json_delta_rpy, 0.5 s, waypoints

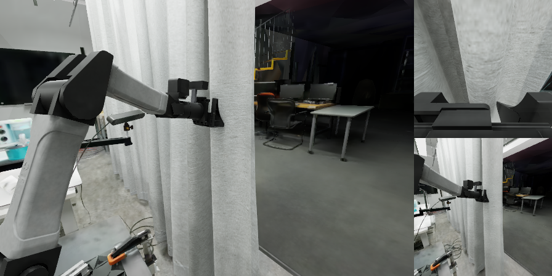R 576 196 272, 99 3 -16, 3 -100 0, 63. Camera 102 -332 408, 61 75 -26, 77 -64 -3

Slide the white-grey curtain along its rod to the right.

{"arm": {"position": {"x": -1.7, "y": -88.5, "z": -9.5}, "rotation": {"roll": -0.7, "pitch": 1.1, "yaw": -1.3}, "grip": 0.78}}
